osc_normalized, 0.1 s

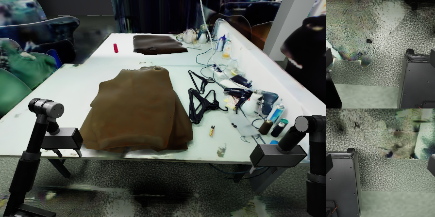R 459 -416 110, 0 0 -100, -1 -100 0, 82. L 530 426 117, -1 3 -100, 3 -100 -3, 82. Base. Camera 140 1 742, 75 0 -66, 0 -100 0

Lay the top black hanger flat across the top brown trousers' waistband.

[0.000, 0.000, 0.000, 0.000, 0.000, 0.000, -1.00, 0.000, 0.000, 0.000, 0.000, 0.000, 0.000, -1.00, 0.030, 0.005, 0.016]
